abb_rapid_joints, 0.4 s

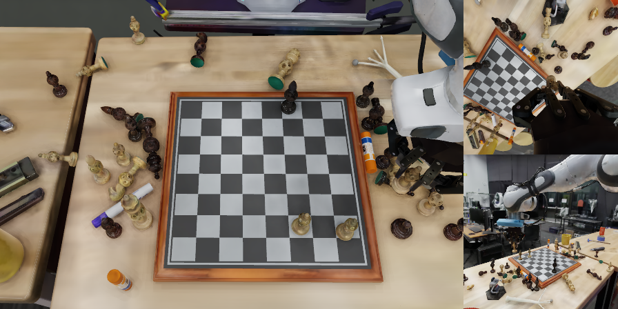R joints 5 18 9 -99 -3 117 63, 626 154 154, 0 0 -100, 74 67 0, 21. Camera 862 -104 693, -45 0 -89, 0 100 -1
MoveAbsJ [5.4,17.6,9.4,-98.8,-2.7,117.3,63.2], vmax, fine, tool0;
g_MoveTo 20.6;

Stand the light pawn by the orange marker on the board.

MoveAbsJ [2.1,18.2,5.9,-96.0,-1.6,115.5,70.6], vmax, fine, tool0;
g_MoveTo 0.0;
